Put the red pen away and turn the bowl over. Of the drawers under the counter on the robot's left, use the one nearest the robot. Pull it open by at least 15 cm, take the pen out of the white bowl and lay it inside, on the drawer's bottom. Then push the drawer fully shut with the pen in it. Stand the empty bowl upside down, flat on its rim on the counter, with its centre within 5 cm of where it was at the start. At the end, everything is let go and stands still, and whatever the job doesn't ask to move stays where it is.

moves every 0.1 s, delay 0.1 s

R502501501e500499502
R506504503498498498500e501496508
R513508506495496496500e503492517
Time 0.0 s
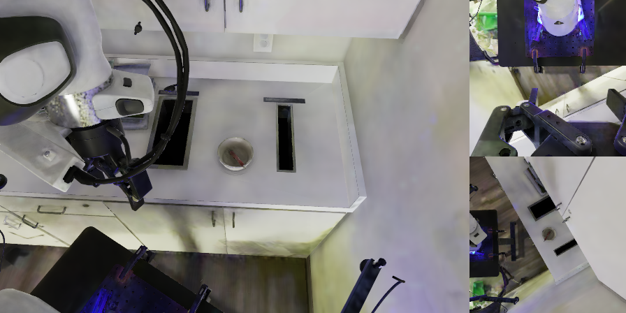C560 R448621300499595469416516552087e405561213

R522514511491493494500e505487528
R531520517487489492500e508482541
R538526523484485492500e512479554
R544532528481481493500e517478566
R547537534479477494500e524479575
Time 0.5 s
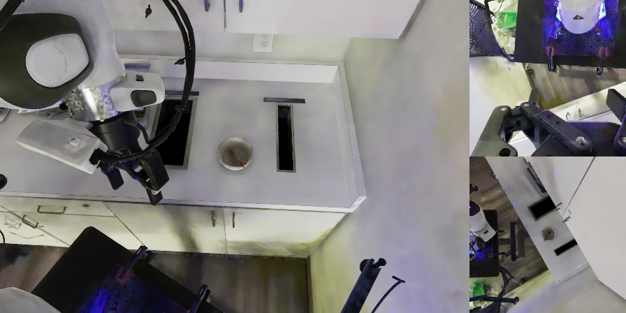C560 R456628303511590458414529541087e407557222

R549543540477473496500e532482582
R548550545476470499500e540487587
R544559550475466503500e548494591
R539569555475463507500e556502592
R530579560477461512500e563511590
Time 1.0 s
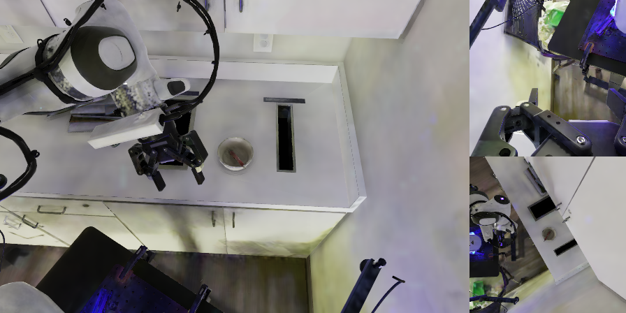C560 R474648317536573442408539492087e420553250

R520589563479459516500e568521587
R507596566481458520500e572531582
R493602568484456524500e577540575
R477606571488456529500e583549567
R463604570493459532500e584557557
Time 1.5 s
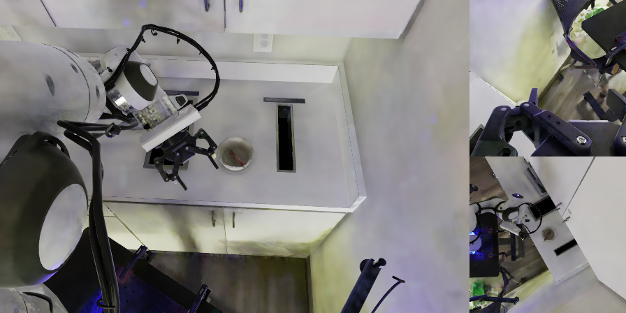C560 R477678335551568448420516443087e440559275

R451596570497461534500e581563547
R441585570502464535500e578567537
R434571570505467535500e573570528
R430557569509470534500e567572520
R431542568512473533500e561572512
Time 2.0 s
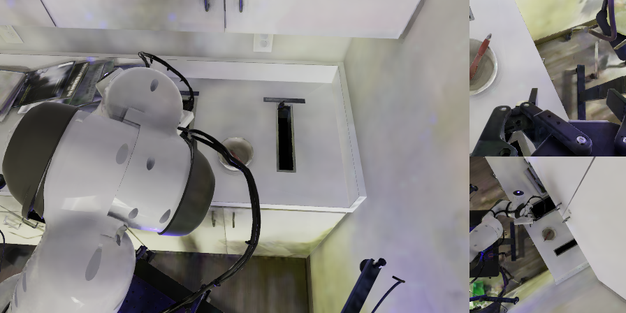C560 R458711359542586471456491410087e466579290

R435528566514477531500e555570506
R442515562515480528500e548567501
R450505558515484525500e541563498
R459499552514487522500e533556496
R467495544513490518500e526548496
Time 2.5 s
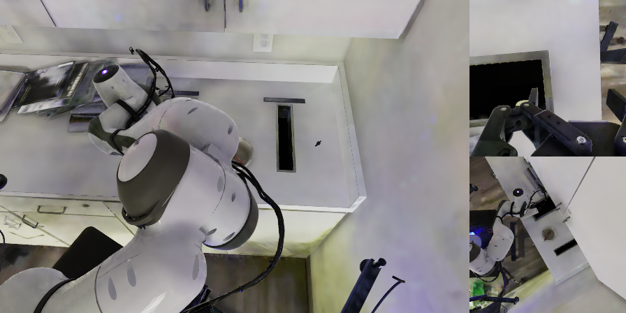C560 R436719381516599496485499401087e483600292

R476494536511492514500e520538496
R484495526508494510500e513527497
R491496517505496507500e508517498
R496498511503497504500
R499498508502498502500
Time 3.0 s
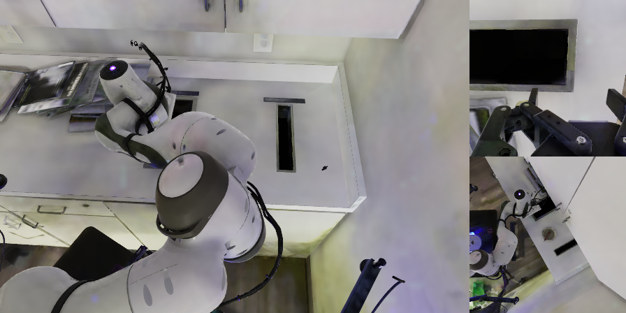C560 R429717390502600507491507401087e489612291

R500498506
R501497506
R501497505
R501498505
R501499503
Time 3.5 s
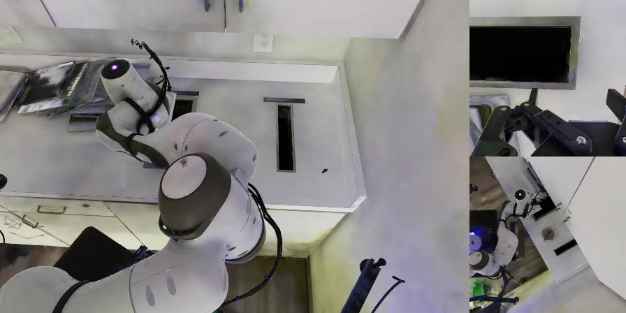C560 R429717392500600508493508401087e489613291

R501500501
hold
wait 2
R486505494499500502493
R471509488498500504493
R450515480497500507486
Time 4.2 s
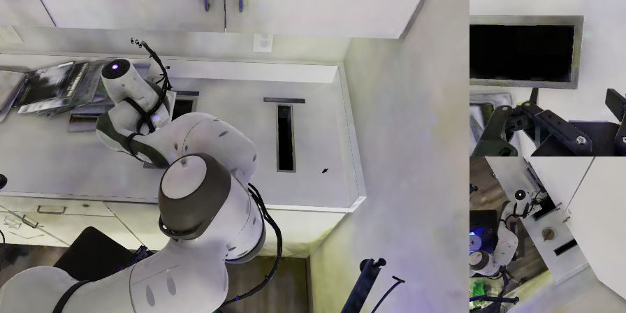C560 R427717392499600509494508401080e489614292

R434519474496501509491
R425522471495502510484
R422523470494502510491
R423523470494503510484
R424523471494503510491
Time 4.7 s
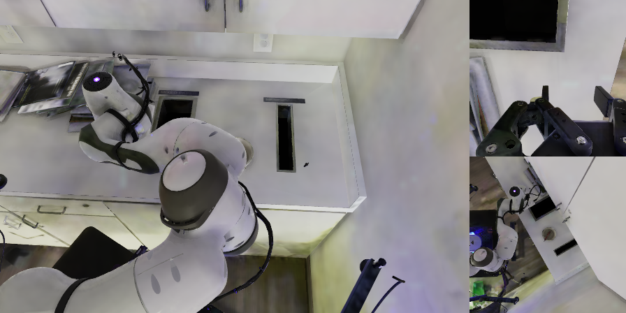C560 R404723384488599505495504400061e487619296

R426522471494503510483
R426522471494503510490
R427522471494503510483
R426522471495503510491
R427523469496503509484e472517524
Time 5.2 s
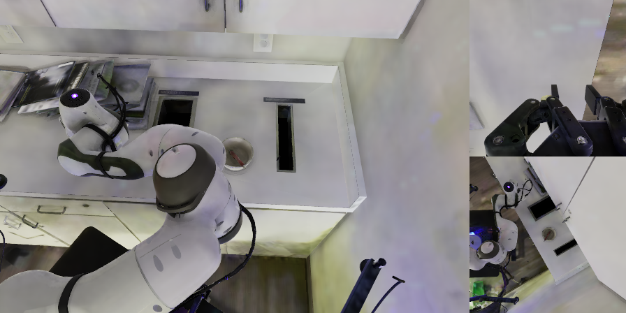C560 R377730374475597498495497400037e481628304

R428524467496503508491e468513525
R432524464497503506494
R434523462498502504500
R437523459499502503500
R438523456500503502500e456501525
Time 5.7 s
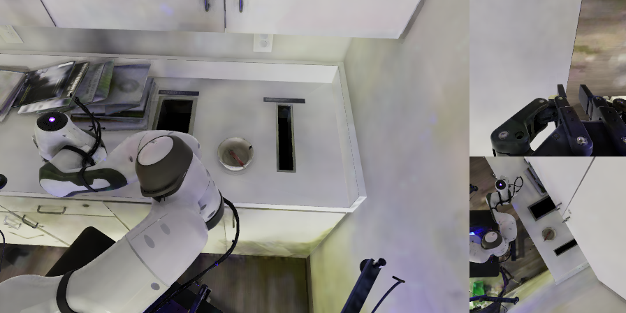C560 R349738360465593496495494400025e469635313

R440526454501503501500e450498526
R442528453503503499500
R451536465510503493500
R459543477515504489500
R468547491519505486500e421490521
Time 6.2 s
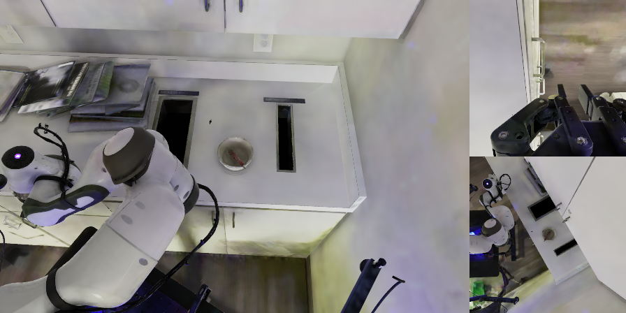C560 R329748345464593501495499400025e454637321

R476548500521505484500e418491516
R484543507520505483500
R488536511520505484500
R493525512516505487500
R496519511513505490500e452490500
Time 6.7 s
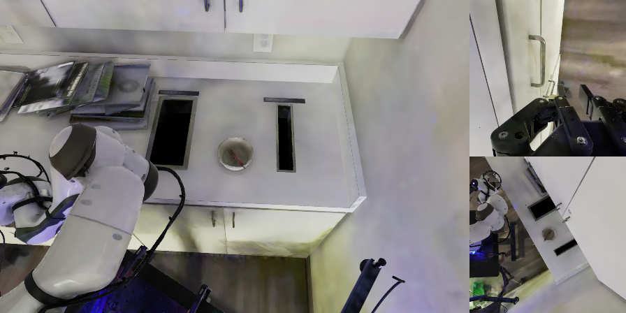C560 R320765342480596522495521402025e431639326

R500511509509505494500e467489500
R503506508506504496500
R505501507505504497500
R505499505504503497500
R505500503503503497500
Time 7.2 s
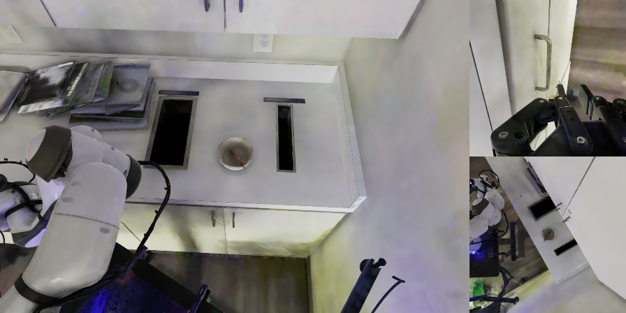C560 R319769344486595529495528404025e422638326

R504500501503503498500
R503500500502503498500
R502499500502502498500
hold
hold
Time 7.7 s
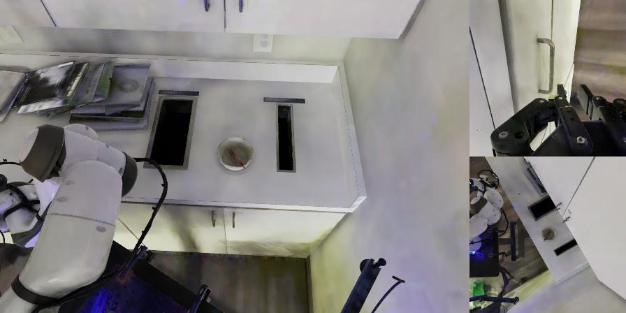C560 R319769345488594532493531405025e420636326

R502500498
R503501498
R502501497
R502501497
R501500498
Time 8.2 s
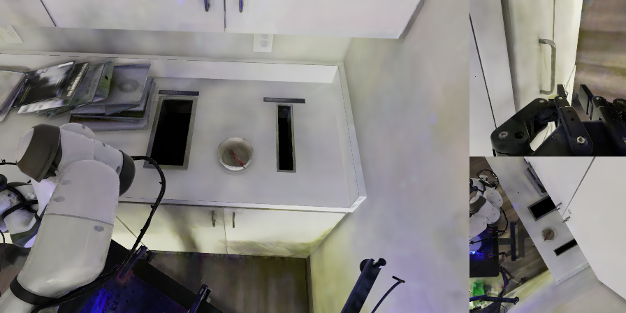C560 R320769345489594532494532405025e419636326

hold
hold
hold
hold
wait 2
R498499499
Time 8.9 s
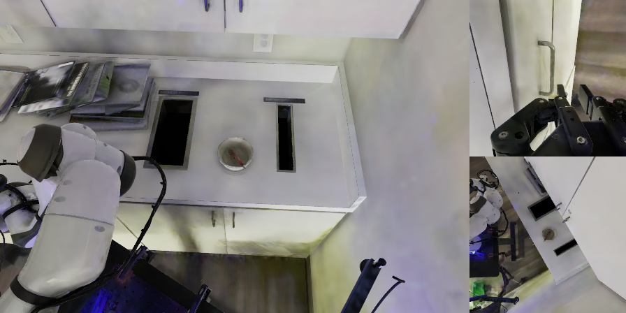C560 R320769344489594532493531405025e419637326

R498499499
R496504504501500499500e498508499
R494517515506501495500e490524497
R494533527512504489500e480545493
R494549535516506485500e470565487
R496558531515507483500e466575482
R498554521511506485500e470569481
R498542512506504490500e480552484
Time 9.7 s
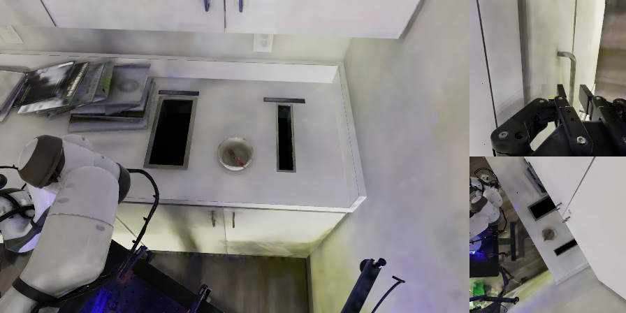C560 R322778354508588547493547412025e414647324

R498528508503502495500
R498517508
R499510508
R498508506
R498508503
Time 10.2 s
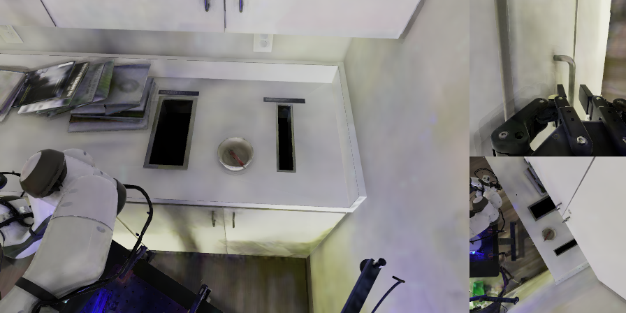C560 R322783356512587549493549413025e410656322

R499508501
R499507499
R499505499
hold
hold
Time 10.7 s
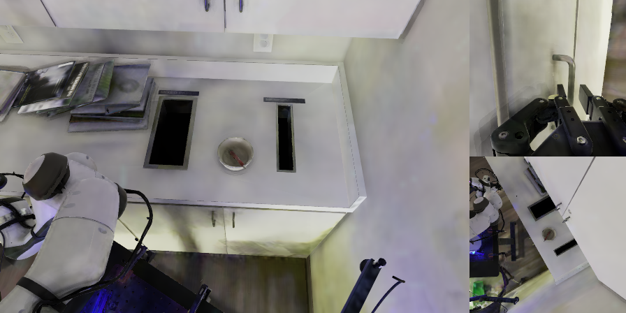C560 R322786356512586549494550413025e410658321

R499498501
R500497501
R500498501
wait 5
R497500473498500500500e497498500
R494502412495501500500e490498498
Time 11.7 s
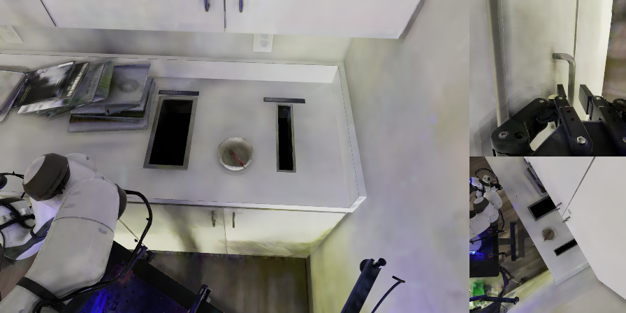C560 R321786356512586549494550413025e409658321

R498501354492501499500e484499496
R499501365491502500500e486499497
R500502387490501501500e491500498
R505500400490501501500e495500499
R508500440493502501500e501500500
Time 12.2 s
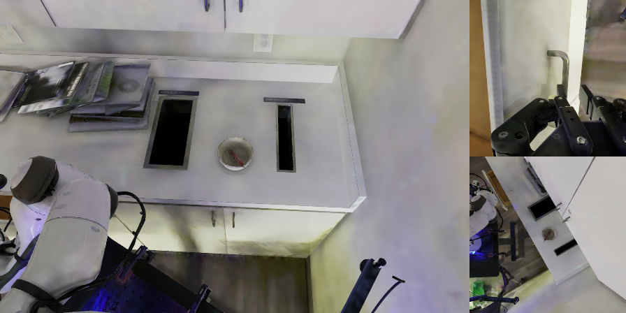C560 R318786324514588546496547412025e405658320

R510499468496503501500
R508499486497503501500
R508499498498504501500
R507499501498504501500
R507499501498504501500
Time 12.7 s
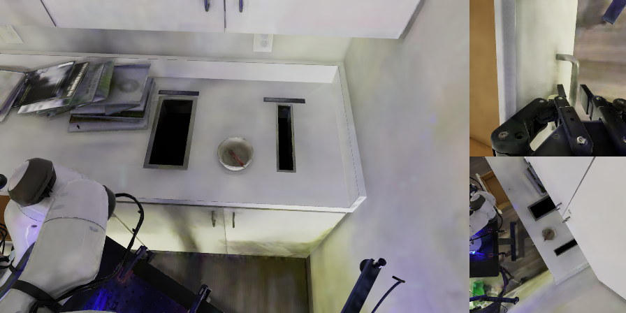C560 R319786312513590543497543410025e404659319

R506499501499503501500
R504498501
R502499501
hold
hold
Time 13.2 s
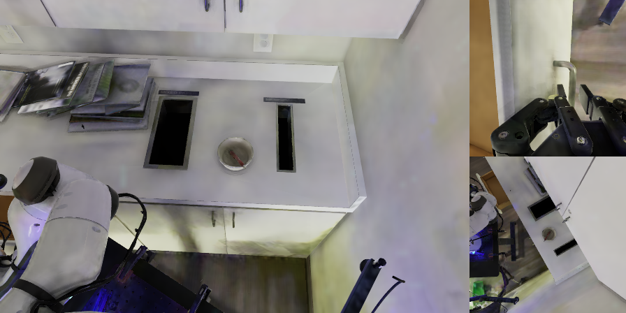C560 R321786312514590541494542409025e405658320

hold
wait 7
R496491495499498504500e511498504
R491473486496495511500e533497508
R488464481495494515500e545498510
R491469482494495513500e542500508
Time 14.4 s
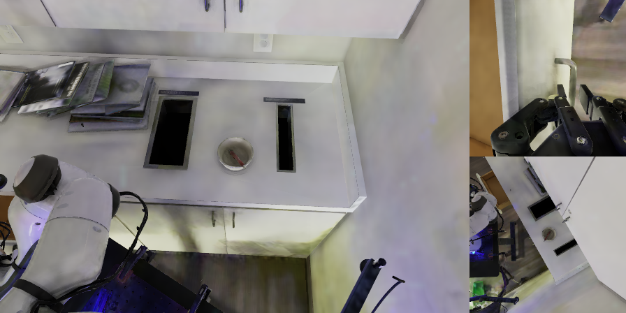C560 R320783312510591541495542409025e407657320

R495479487495497509500
R496488492497498505500
R493493495499498504500
R491495496499498503500
R490496497499498503500
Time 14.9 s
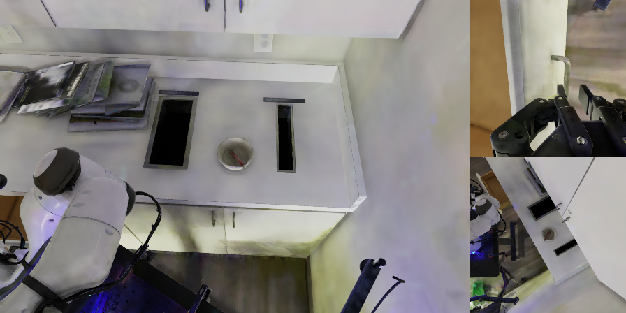C560 R320777308502592538493538408025e416656322

R492497498
R495498499
R497500499
R499501499
R500502498
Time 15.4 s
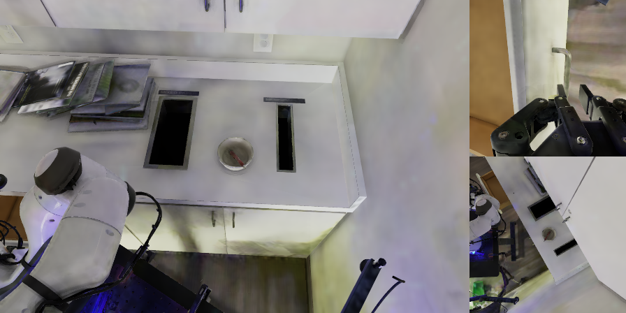C560 R318776308499592538494538408025e416656322

R500502498
R500502498
hold
hold
hold
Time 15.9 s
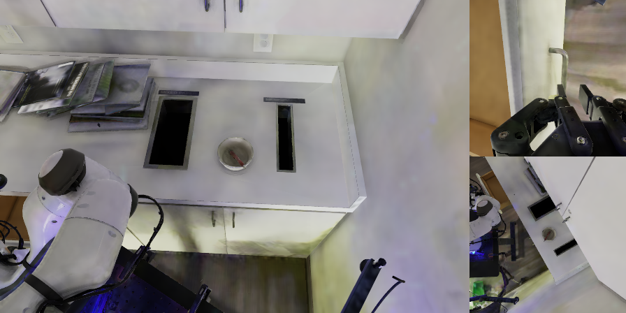C560 R318776307499593537494537407025e418658322

R500500502
hold
R502495501495500502500
R504490499490499505500
R508483497483499508500e531474509
R513478494478498510500e540466510
R517471496476498511500
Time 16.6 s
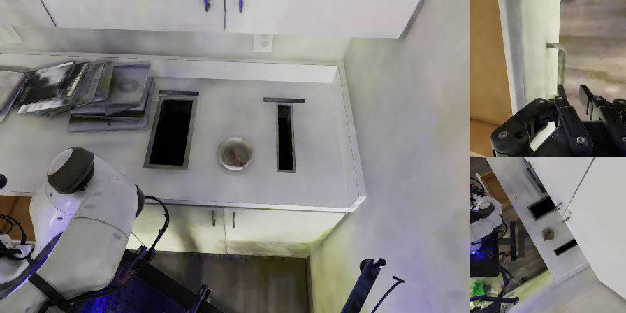C560 R316774307492596527493527404025e423657323

R520467498476498512500
R522462499477499512500e544455505
R521460499477499513500e541454503
R521462517481500512500
R520464535484500510500
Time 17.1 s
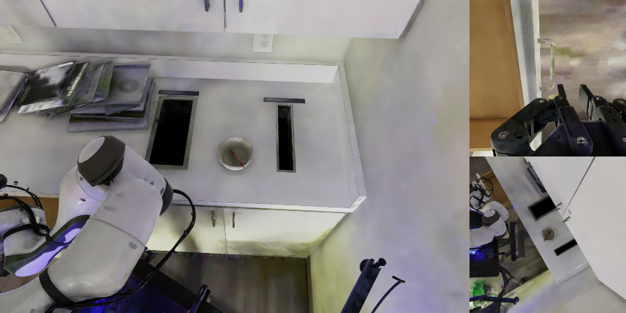C560 R319762307473596496492494400025e441648323

R518471555489500507500e519460500
R515477567493500505500e511466500
R513480575497500504500
R512481577499500503500
R522477571501500502500
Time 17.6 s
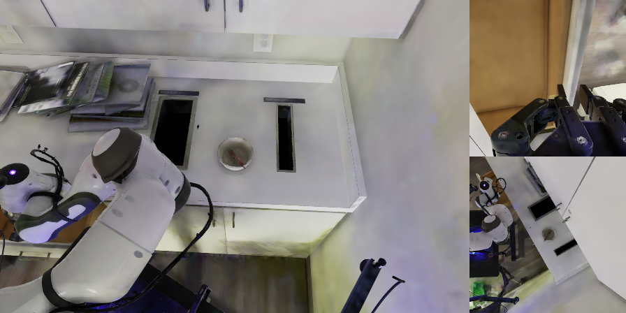C560 R326751332462591484493481402025e453639321

R533475565502500501500e518473494
R546473557504500499508e526468491
R555471552505500498508
R561470547505501496511
R566470541504501495505
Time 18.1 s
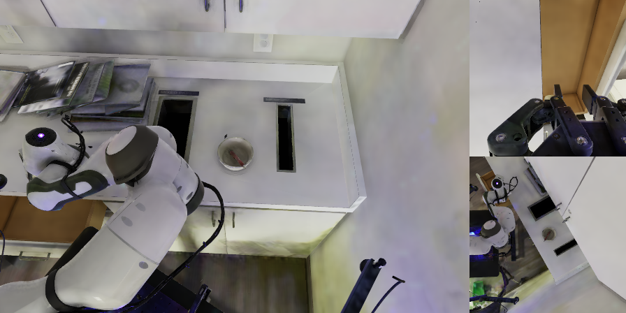C560 R340742357458590491492487401034e462633317

R571473533502503492506
R574476527500504491500
R578480521497507489500
R580483516496509488500
R582487512494511486500
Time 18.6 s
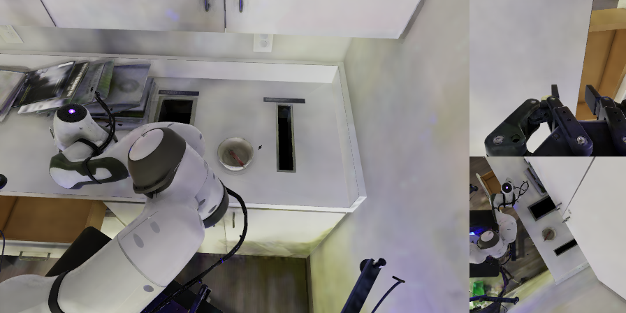C560 R364735370463593496485490402040e474625310

R583489509493513485500
R584490507492514485500e516467477
R584489507492515485500e514469478
R583489508492517485500
R583489510492518485500
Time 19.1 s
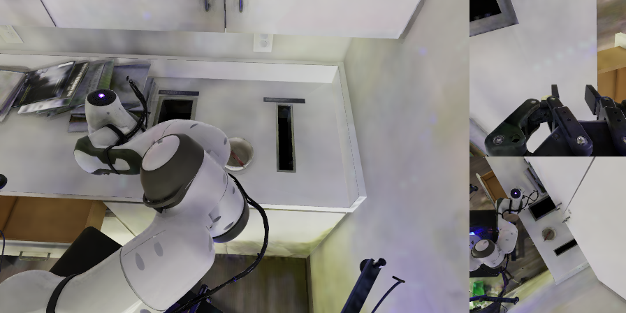C560 R397732376476597494466486407040e482616300

R582489512492518485500
R582489513492519484500
R581488514491519484500
R582489514491519484500
R582490514491519484500
